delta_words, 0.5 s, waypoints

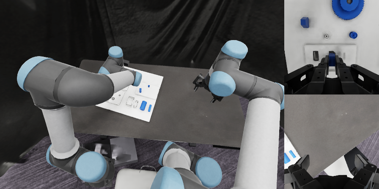R 319 657 404, -1 100 -2, 72 -1 -69, 85. L -128 910 653, 0 100 0, 95 0 -31, 11. Camera 963, 2 85 52, 100 -3 0

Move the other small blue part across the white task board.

L down 5 tipaway 0 close 11
